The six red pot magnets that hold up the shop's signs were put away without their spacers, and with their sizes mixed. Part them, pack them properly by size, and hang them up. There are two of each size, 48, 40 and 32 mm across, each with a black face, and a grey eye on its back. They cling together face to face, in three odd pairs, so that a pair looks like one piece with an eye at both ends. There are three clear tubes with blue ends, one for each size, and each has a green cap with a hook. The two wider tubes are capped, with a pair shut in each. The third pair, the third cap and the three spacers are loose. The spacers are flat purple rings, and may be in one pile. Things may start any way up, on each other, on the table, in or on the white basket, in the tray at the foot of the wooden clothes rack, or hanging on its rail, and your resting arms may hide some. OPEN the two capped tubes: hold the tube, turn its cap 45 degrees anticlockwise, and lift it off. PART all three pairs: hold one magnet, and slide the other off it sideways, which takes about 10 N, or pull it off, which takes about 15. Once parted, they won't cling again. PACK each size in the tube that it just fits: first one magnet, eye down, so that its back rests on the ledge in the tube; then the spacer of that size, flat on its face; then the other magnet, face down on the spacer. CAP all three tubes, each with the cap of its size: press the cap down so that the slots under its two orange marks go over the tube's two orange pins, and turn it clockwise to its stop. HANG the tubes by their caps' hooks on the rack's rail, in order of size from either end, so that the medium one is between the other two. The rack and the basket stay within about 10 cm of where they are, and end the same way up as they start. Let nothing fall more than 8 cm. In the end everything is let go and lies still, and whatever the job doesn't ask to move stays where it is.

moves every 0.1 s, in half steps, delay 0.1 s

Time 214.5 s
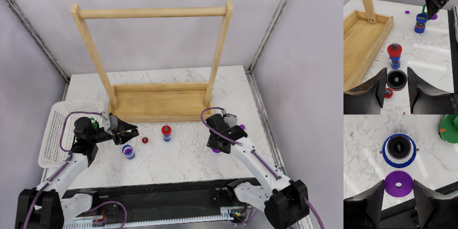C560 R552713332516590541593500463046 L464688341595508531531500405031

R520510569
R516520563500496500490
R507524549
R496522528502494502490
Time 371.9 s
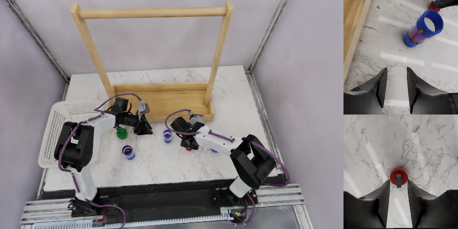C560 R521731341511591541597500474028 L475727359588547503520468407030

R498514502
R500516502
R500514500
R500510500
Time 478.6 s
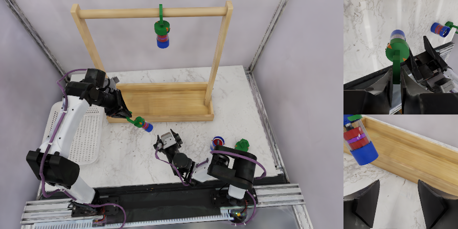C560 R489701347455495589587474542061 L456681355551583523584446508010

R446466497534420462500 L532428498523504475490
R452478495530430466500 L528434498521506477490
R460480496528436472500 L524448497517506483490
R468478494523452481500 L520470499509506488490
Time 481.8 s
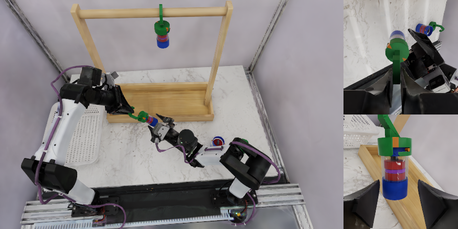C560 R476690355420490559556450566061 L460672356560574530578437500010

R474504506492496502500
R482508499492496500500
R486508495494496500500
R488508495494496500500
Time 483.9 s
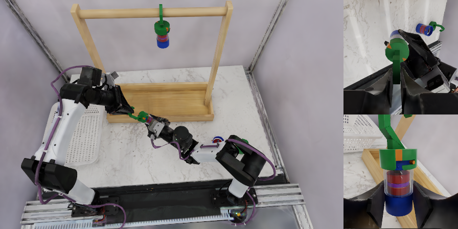C560 R472691356419492558554452569040 L460672355560574530578437500010

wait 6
L500500498500500500524
L500500498500500500524
L500500498500500500522
R500486500504500506490
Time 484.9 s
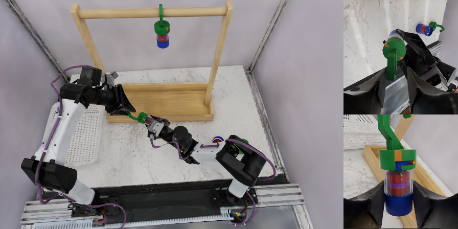C560 R472694356419496558552452571040 L460672356560574530578437500033

R500478500506500508490
R500478500506500508490
R500478500506500508490
R500480500506500506490
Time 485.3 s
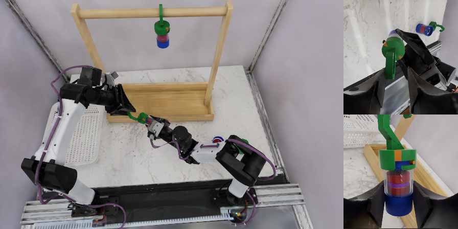C560 R472693356419495558553452570040 L460672356560574530578437500033

R500486500504500504490
R500492500
hold
L485484483496502500500
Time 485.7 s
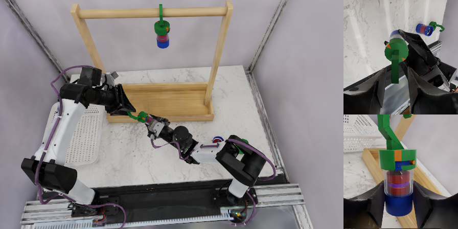C560 R472691356419492558554452569040 L460672356560574530578437500033

L468468468494502500500
L456448467496502500500
L449436473502500500500
R499500510496494506490 L463454478
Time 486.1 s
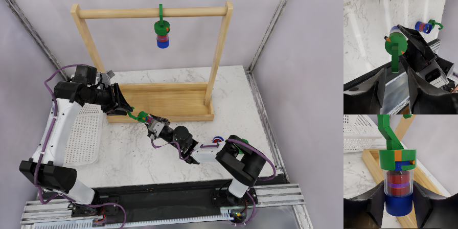C560 R472691356419492558554452569040 L455665354560573532577437500033

R499498522491488514490 L481482479
R503496550485482523490 L495502480492504502500
R508496577478480529490 L499506484492504500500
R525478594476484533490 L499504488494504500500
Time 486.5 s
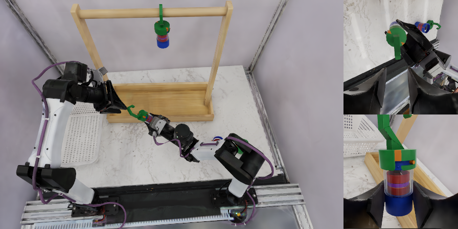C560 R473691361417489555554460574040 L453662352560573532577437500033

R535458590478486535490 L498502492
R548418563486490535490 L498502494
R555388545494496534490
R564370530498500530490
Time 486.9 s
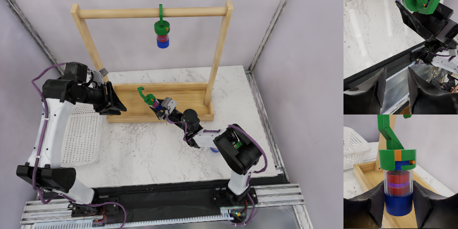C560 R480684376420480556560477577040 L453662351561574530577437500033

R573344522502504530490 L498504504
R579324523504506532490 L500504506
R581328525502508530490 L500504506
R581348527496508528490 L500504504
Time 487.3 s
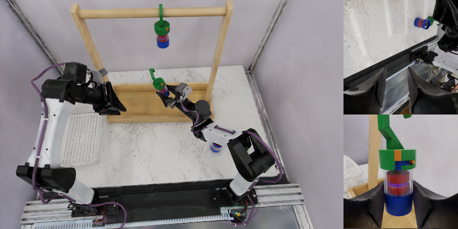C560 R491657379427463557566483573040 L453662351561574530577437500033

R578366531492508526490 L500504504
R578376533491508523490
R578376535491508523490
R574384530491508521490
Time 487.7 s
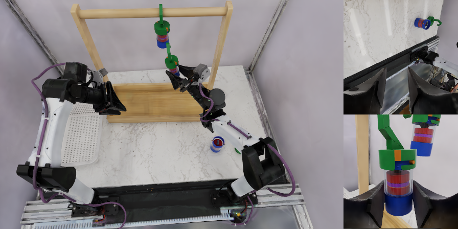C560 R503633383436450559571490569040 L453663351561574530577437500033

R569392526491508519490
R553422519491506516490
R541446518491506512490
R529480518490506505490
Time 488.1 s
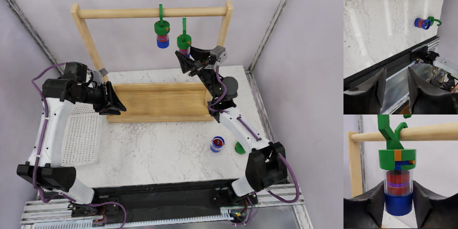C560 R510616385443442558573495568040 L453663351561574530577437500033

R521500519488506501490
R517510519488506499490
R515510519488506499490
R515508517488506499490
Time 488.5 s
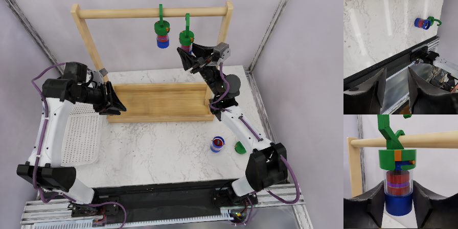C560 R511615385443442558573496568040 L453663351561574530577437500033

R515506515490506501490
R513506513492506502490
R510502509494504502490
R506498502
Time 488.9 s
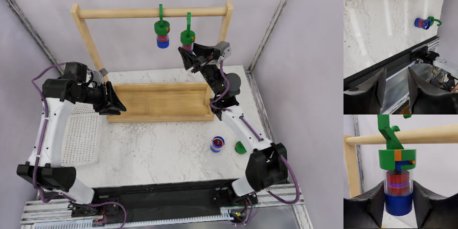C560 R513616388445445562575499566040 L453663351561574530577437500033

R502494498
R502492494
R500492494
R500494494
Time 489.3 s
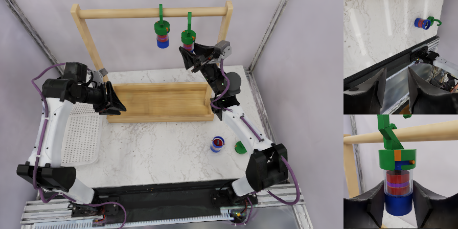C560 R513616388445445563575500566040 L453663351561574530577437500033

R500496498
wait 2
R498498506
R497498514
R496498530
